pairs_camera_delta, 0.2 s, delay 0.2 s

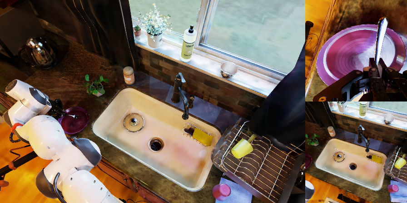R -517 76 1151, 29 42 86, 8 -91 41, 8. Camera 1074, 0 -55 -84

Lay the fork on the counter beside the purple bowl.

position x=-20 y=-8 z=+0 rotation rx=+0.6 ry=-2.0 rz=-3.4 grip=-8
